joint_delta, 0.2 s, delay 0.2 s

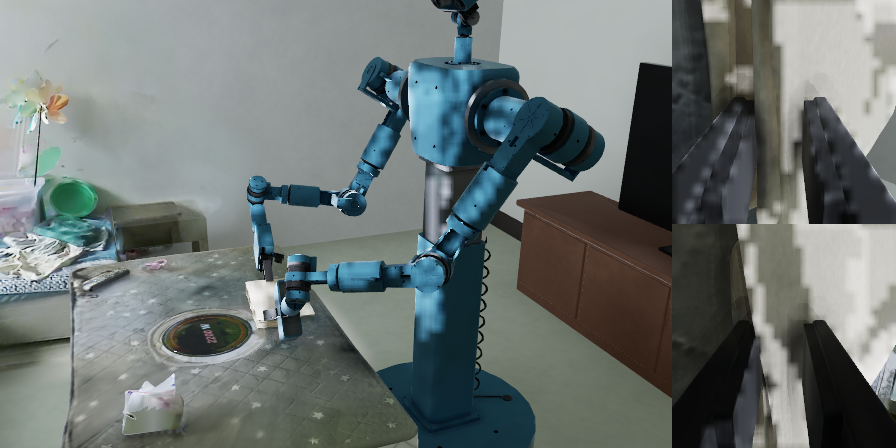R joints 122 -93 108 67 43 -100 2, 441 -292 28, 11 80 -59, 9 58 81, 14. L joints -119 -102 130 -51 -63 60 -11, 479 -42 29, -12 -80 -59, -8 -58 81, 15. Torso joints 201. Base. Camera 949 1496 877, -35 -87 -34, -93 38 0

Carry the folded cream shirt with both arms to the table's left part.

R500500499510503494503488 L498506508488498500483487 B500500500
